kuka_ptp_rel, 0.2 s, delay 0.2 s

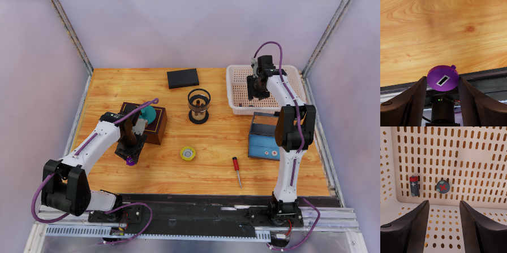R joints 4 127 109 -43 0 -1, 516 -269 86, 48 4 -88, 8 -100 0, 40. L joints -15 78 56 -63 -1 0, 196 253 101, 8 -1 -100, -26 -97 -1, 41. Camera -167 0 976, 50 3 -86, 2 -100 -2

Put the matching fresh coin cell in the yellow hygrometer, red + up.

R: PTP_REL {A1 -0.64, A2 -4.64, A3 -0.15, A4 -5.81, A5 -0.99, A6 -2.63}
R: GRIP(39.6)
L: GRIP(0.0)
